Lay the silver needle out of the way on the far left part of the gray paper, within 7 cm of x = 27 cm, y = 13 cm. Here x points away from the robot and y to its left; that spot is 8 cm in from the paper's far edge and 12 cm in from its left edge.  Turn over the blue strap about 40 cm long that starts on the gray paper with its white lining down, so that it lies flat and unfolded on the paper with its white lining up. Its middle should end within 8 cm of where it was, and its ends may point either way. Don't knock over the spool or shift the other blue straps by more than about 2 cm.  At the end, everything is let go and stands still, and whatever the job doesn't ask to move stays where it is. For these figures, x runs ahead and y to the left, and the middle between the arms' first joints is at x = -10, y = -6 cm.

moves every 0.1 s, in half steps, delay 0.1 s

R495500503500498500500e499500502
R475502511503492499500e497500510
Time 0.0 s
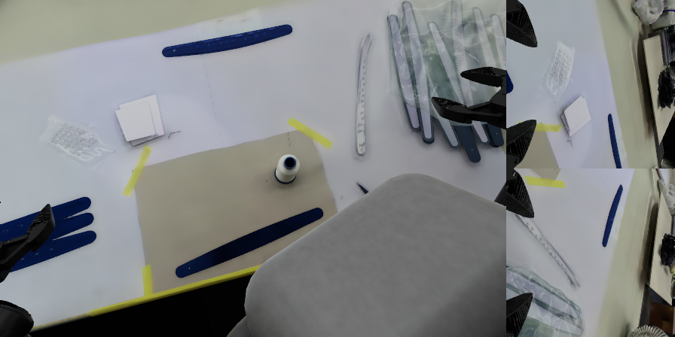C576 R606668340448560561578502563093e602659233 L392664276504558581600504492093e451656179

R448502525505482497500e495500522
R421504536506472495500e494500534
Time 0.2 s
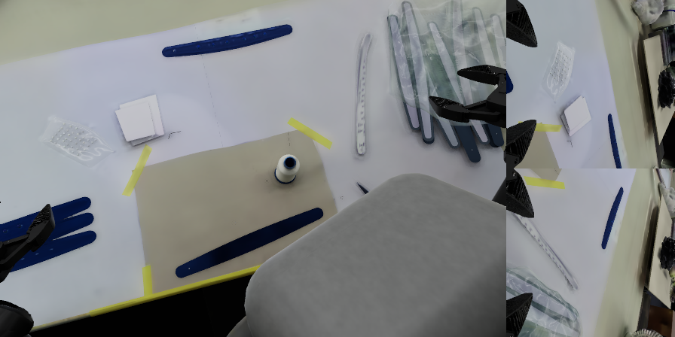C576 R603669341447559560575501566093e602659234 L392664276504558581600504492093e451656179

R398504543509464492500e492500544
R375502544512456489500e490498551
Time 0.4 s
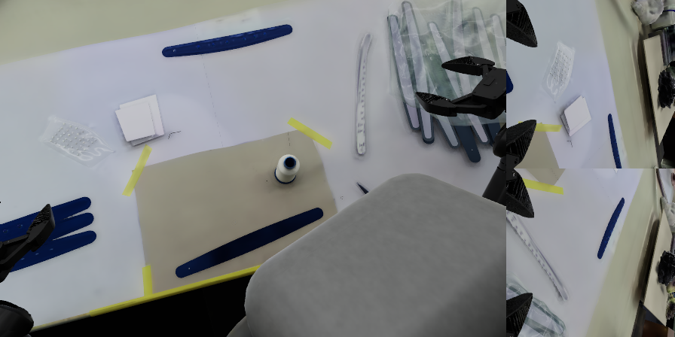C576 R594669345442559556567497574093e601659237 L392664276504558581600504492093e451656179

R356502543514450488500e488496557
R339502537515444486500e486492565
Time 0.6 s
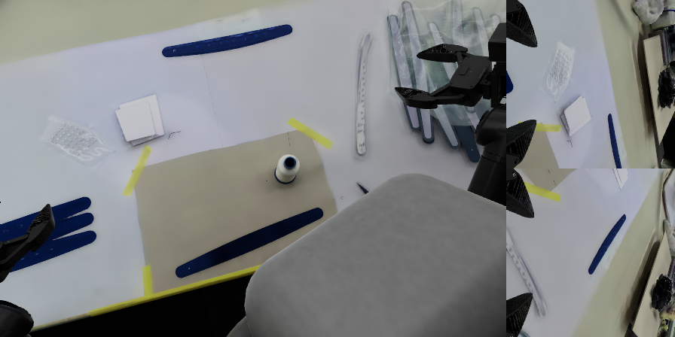C576 R581669349436559548554491584093e600659242 L392664276504558581600504492093e451656179

R328504525518438483500e485488569
R322506511521434479500e482486570
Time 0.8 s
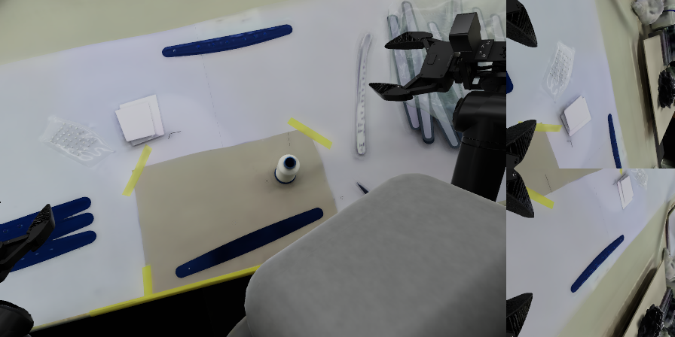C576 R564670353430561538535483592093e599658249 L392664276504558581600504492093e451656179

R324514492522432478500e482482570
R331520478522428476500e482478570
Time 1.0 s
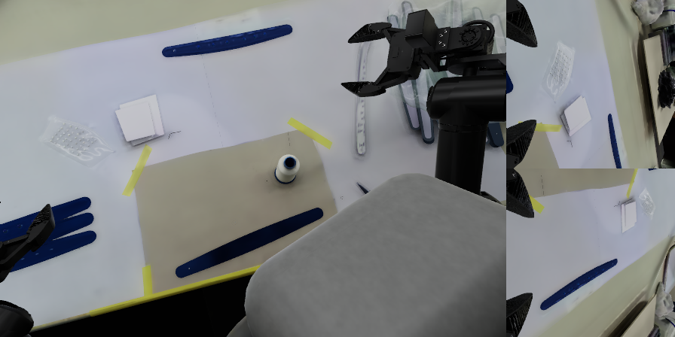C576 R546670353427564526510473596093e597656256 L392664276504558581600504492093e451656179

R344530463524428472500e482474570
R365542451524428470500e483470568
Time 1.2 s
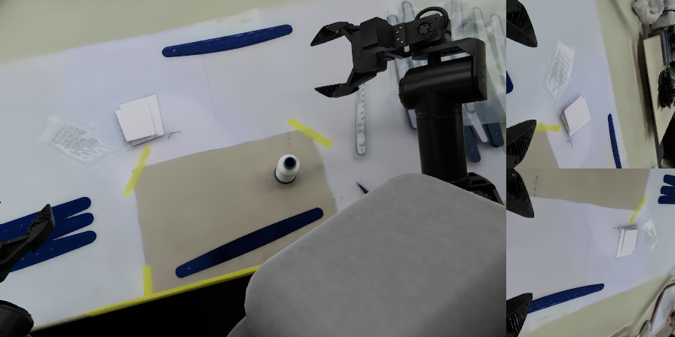C576 R530673350428569512483465592093e595654263 L392664276504558581600504492093e451656179

R389556440525426468500e484468564
R419566437524428466500e485466560
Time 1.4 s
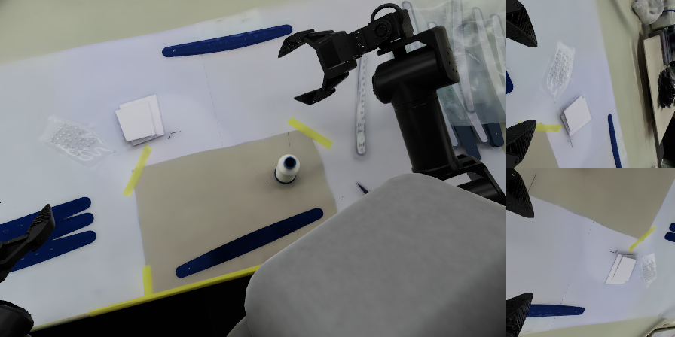C576 R516677344435576501455460580093e594651269 L392664276504558581600504492093e451656179

R448574439522432465500e488464557
R478578445520436464500e490464551
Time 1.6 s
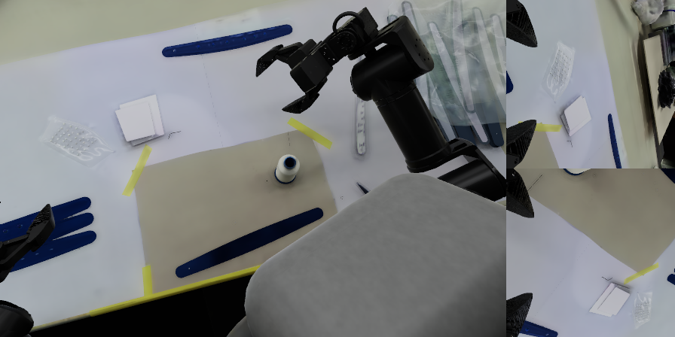C576 R509684338445583492432461562093e592647275 L392664276504558581600504492093e451656179

R505582451517440466500e492464546
R528578458515444465500e493464542
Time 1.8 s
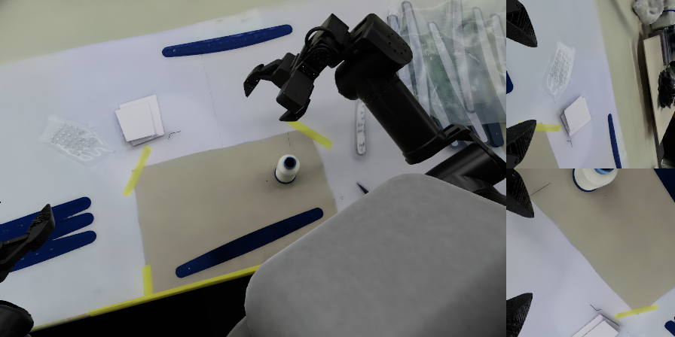C576 R507693332458590487415466541093e591644280 L392664276504558581600504492093e451656179

R549574471511450466500e494466538
R560564481510456468500e495468534
